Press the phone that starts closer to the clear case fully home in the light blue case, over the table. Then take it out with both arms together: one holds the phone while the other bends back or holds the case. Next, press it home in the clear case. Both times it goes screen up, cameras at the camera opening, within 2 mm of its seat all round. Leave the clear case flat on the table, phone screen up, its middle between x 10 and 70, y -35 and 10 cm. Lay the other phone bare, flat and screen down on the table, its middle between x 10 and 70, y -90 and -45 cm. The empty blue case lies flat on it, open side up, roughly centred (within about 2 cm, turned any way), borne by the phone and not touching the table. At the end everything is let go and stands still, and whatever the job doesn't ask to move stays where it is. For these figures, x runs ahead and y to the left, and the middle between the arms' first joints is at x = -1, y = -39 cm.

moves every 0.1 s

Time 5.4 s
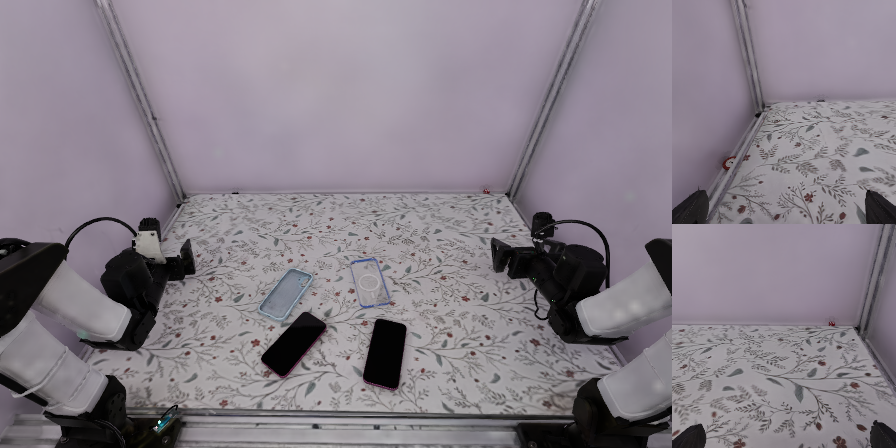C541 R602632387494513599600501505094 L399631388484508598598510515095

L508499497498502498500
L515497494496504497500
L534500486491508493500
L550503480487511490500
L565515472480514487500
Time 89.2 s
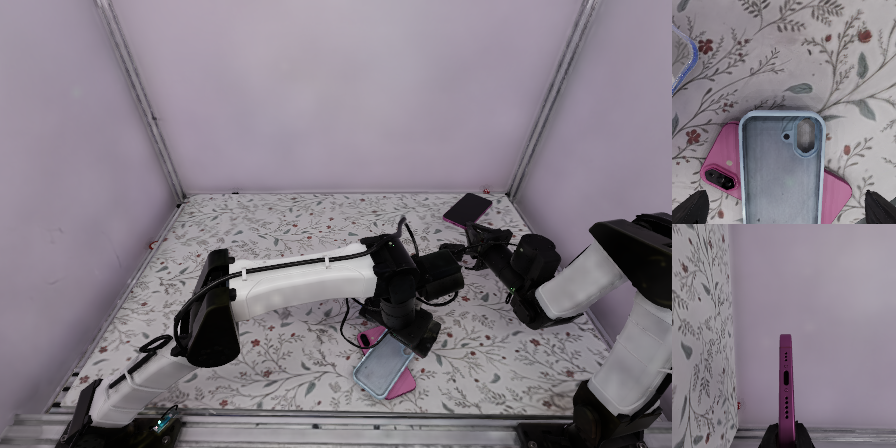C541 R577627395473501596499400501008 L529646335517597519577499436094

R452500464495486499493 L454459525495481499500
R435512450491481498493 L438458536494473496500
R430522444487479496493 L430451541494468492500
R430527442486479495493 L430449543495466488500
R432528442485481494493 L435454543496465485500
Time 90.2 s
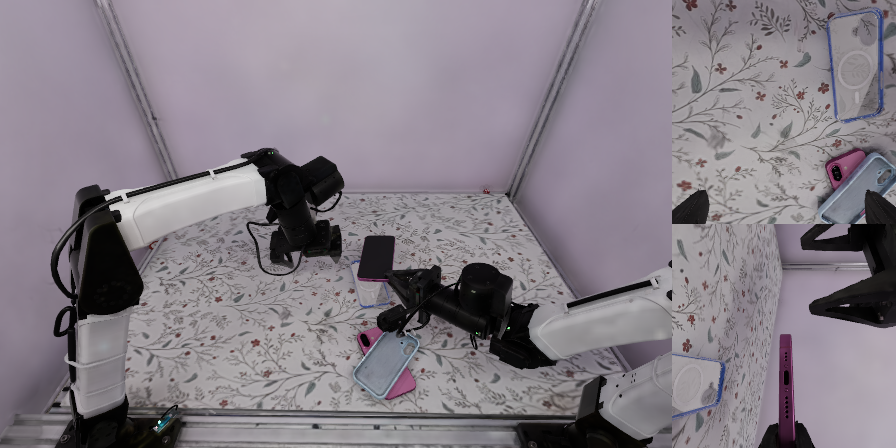C541 R521626354426517565486402511008 L487627365516597517599484498094

R433513460492485492493 L494492498500495496500
R437521476493489492493 L498492495500497496500
R441530488493492491493 L498491496501498497500
R457532502494497493493 L498492496501498497500
R469528508495500495493 L498491496501498497500
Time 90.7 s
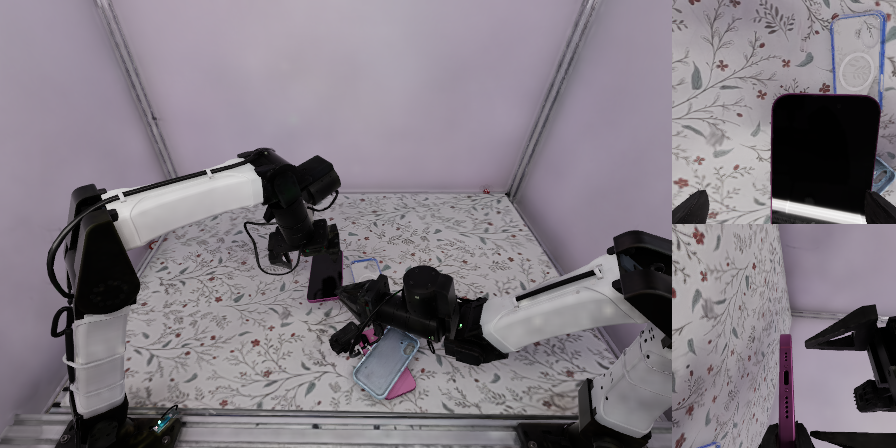C541 R498629347418524552479403512008 L486627364518597516598482501094

R484519506496501497493 L498492497
R492513502497501498493 L500494498
R497511499497501498493
R498511499497501498493 L500503500
R498511499497501498493 L500504500
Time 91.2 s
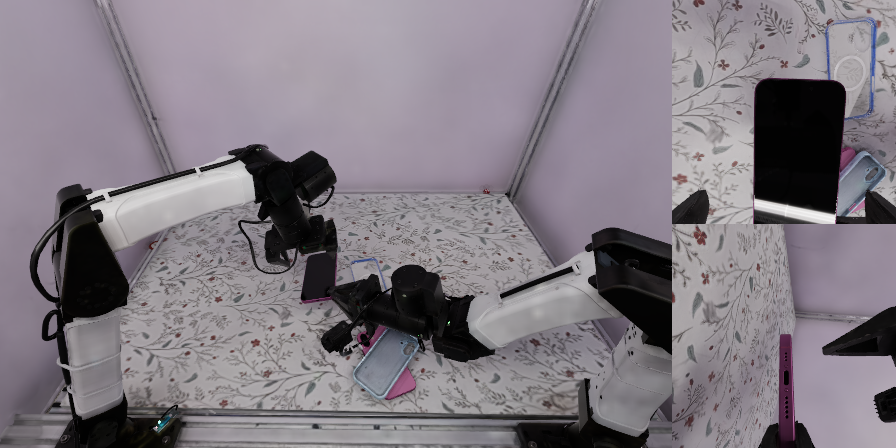C541 R495631348418526552478403513008 L486624364520596518598479502094

R498510499 L500503500
R498510499 L501503500
R498509498 L501503500
R499506498 L501502500
R499502498 L501503500
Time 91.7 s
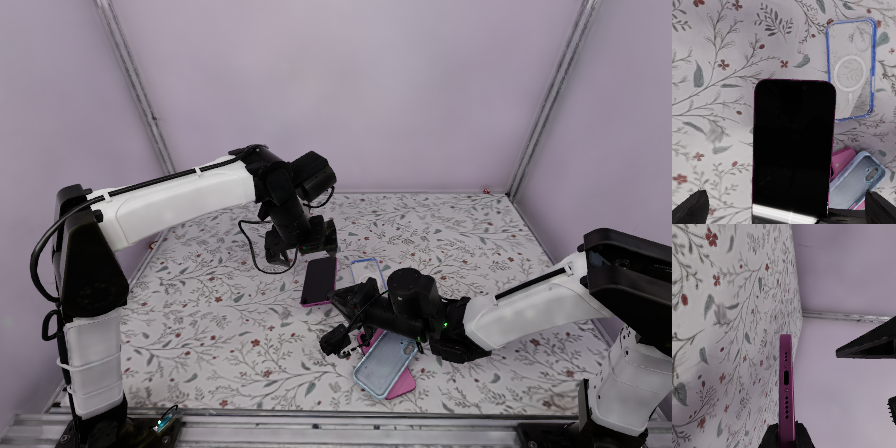C541 R495634348419529552476404516008 L486624364520596518598479502094

L501502500
L500502500
L500502500
L500502500
L500502500
L500502500
L501502500
L500502500
L500502500
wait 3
L504511503501501500500
L506519505
L507522506
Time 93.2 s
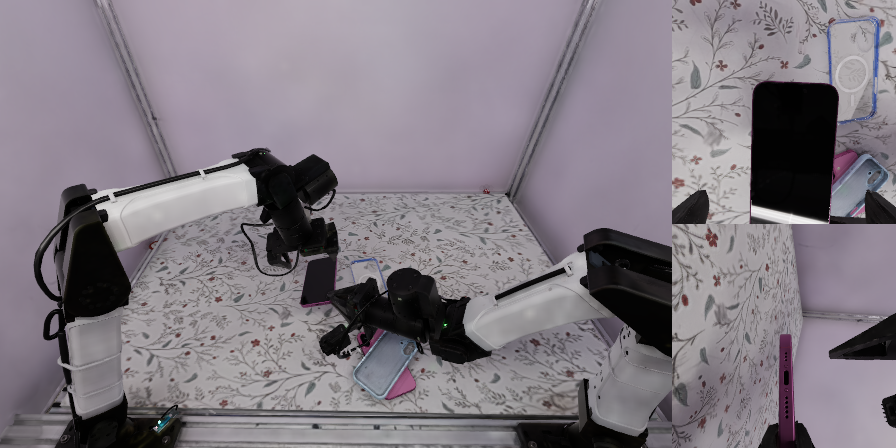C541 R495634348419529552476404516008 L486628364520596518598480502094

L508523506501502499500
L509518506502503498500
L509514506503503498500
L508510505503503498500
L507509505503503499500
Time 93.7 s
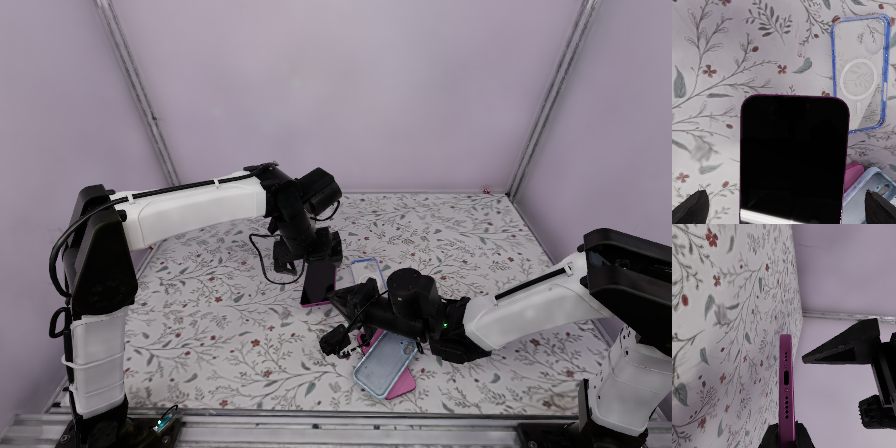C541 R495634348419529552476404516008 L488634366520596518598479502094

L506510503502503499500
L505510503502503499500
L504510503
L503509503
L504507503
